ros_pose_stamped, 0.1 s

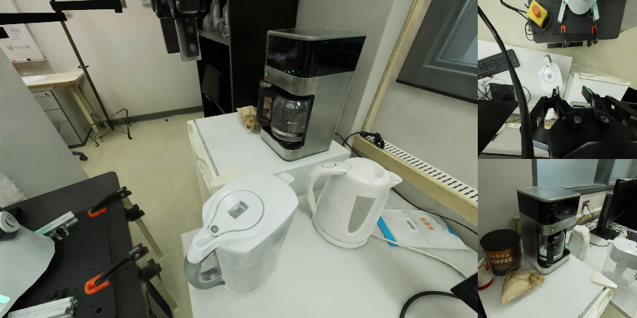R 376 -108 377, -1 1 -100, 2 100 1, 58. Camera 294 -375 414, 41 68 -61, 85 -53 -2
pose: {position: {x: 0.3762, y: -0.1085, z: 0.3767}, orientation: {x: -0.008, y: -1.000, z: -0.004, w: 0.005}}
gripper: {position: 0.0583}

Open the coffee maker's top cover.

pose: {position: {x: 0.4102, y: -0.0858, z: 0.3722}, orientation: {x: -0.021, y: -0.999, z: -0.007, w: -0.030}}
gripper: {position: 0.0485}
